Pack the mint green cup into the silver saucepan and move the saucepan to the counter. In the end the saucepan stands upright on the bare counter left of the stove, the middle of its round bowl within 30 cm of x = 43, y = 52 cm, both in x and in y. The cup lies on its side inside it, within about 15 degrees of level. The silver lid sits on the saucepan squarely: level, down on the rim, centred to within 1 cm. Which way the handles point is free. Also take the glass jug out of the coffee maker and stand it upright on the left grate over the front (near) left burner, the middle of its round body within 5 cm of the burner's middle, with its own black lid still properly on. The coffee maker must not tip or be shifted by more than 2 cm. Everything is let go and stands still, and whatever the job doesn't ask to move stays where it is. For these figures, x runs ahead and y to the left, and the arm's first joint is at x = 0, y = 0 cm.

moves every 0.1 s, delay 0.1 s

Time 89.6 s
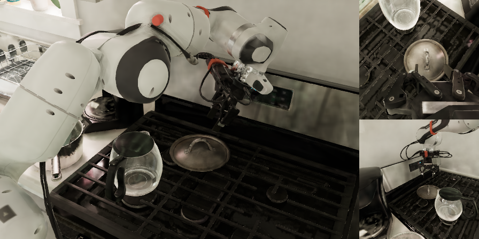C534 R525660482454588492485501599070e472574407

R499498499
R499499498
R498500498
R498500498
R498500498
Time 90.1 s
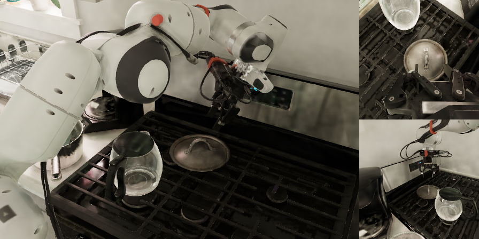C534 R525660483454589492484501599070e472574407

R498500498
R498500498
R498500498
R499500498
hold
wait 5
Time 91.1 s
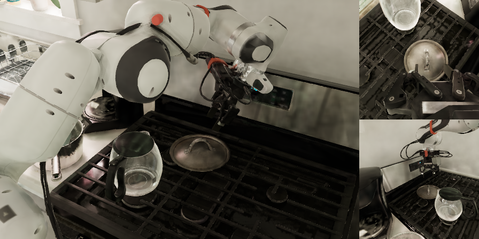C534 R525660482454588492484501599070e472574407

hold
hold
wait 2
R496510501
R492519500
R487529499500501500500
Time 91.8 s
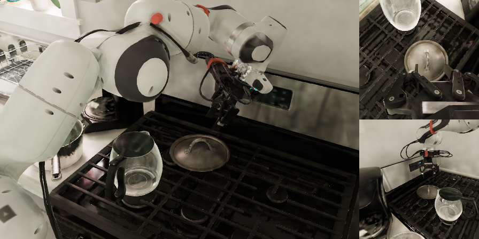C534 R524660482454588492484501599070e472573407

R485533499
R485531498
R488521499500501500500
R490516500
R491511501
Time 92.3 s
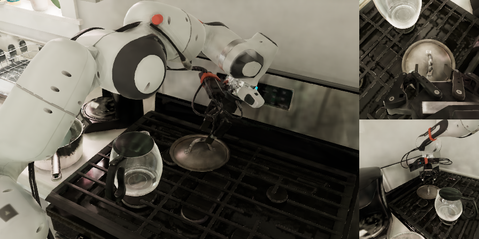C534 R519672481454588490484503599070e470573408

R493509502
R493508502
R494508503
R494508503
R496506504
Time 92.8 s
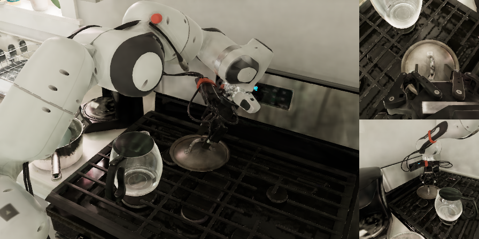C534 R517676480454588490485503599070e469572408

R496506504
R495506505
R496505505
R496504505
R497502505502501500460
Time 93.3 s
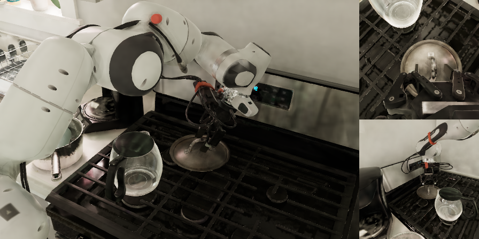C534 R516678479454588490485503599070e469571408

R498500506502501500460
R498499506502501500460
R499499506502501500460
R499499506502501500460
R499500505502501500460
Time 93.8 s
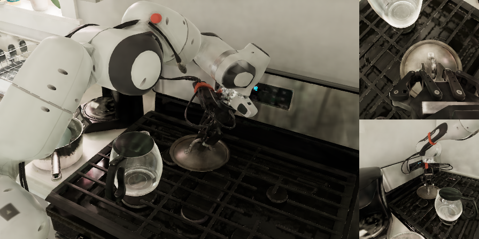C534 R516678480454588490485503599036e468571408

R499500504501501500468
R499500502501500500478
R499500501500500501486
R499500501500500501487
R499500501500500500487
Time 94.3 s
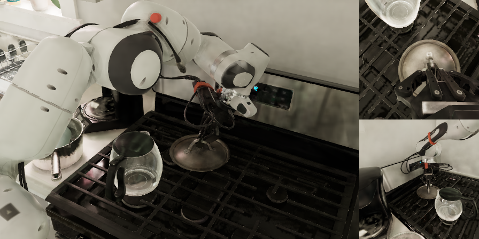C534 R515678481454588492485502599013e468571408

hold
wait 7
R501489500
R501477501
R500454503
R499433504
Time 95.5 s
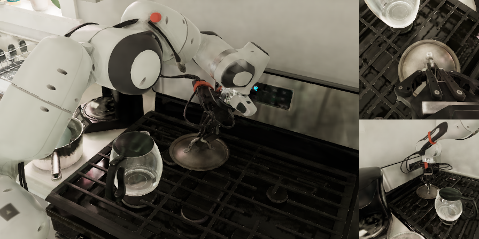C534 R515677481454589493485501599013e468570407

R497418504
R497411504
R489414503498501501490
R482420502497502501490
R471439499497504500490
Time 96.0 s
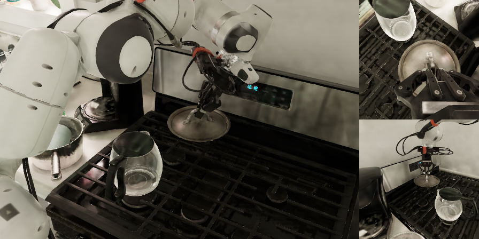C534 R513649484454589495486499599013e464562403

R463455498496505500490
R456467496496505500490
R463480494496504501490
R460488493497505501490
R459493493498506500490
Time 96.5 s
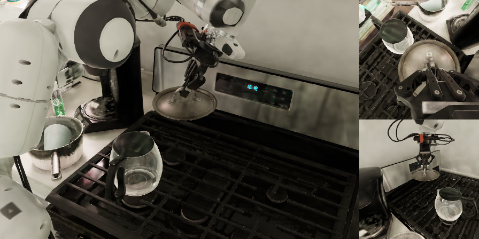C534 R502634485454589495490500600013e457552399

R453495494499507500490
R461495495500506500490
R459494495501507500490
R457494495501507500490
R452494495501508500490
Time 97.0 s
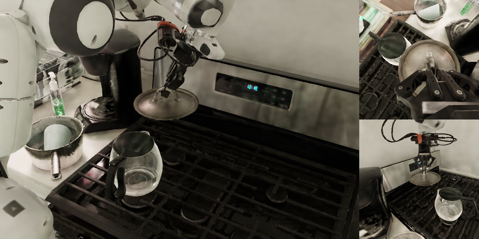C534 R488634484454589496495502600013e450545393

R462494496500507500490
R460494496500507500490
R458494497501508500490
R454494497501508500490
R463494498501507500490
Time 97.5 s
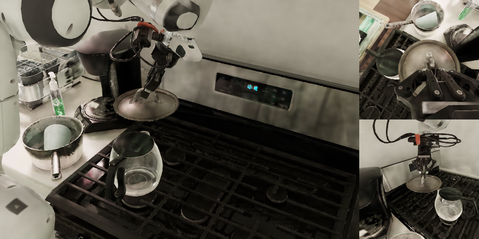C534 R473634483454589499502502600013e442539387

R462493497501507500490
R460493498501508500490
R455493499501508500490
R464493499501507500490
R462493500502507500490
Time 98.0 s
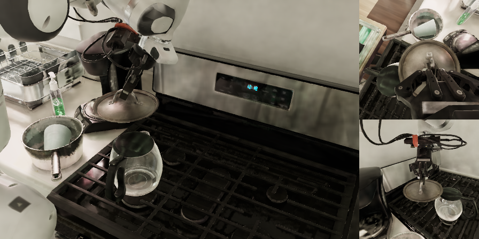C534 R458635482454589502508502600013e435535380

R461494500502508501490
R456495501502508501490
R465495501501507501490
R464497503501507500490
R462500505502507500490
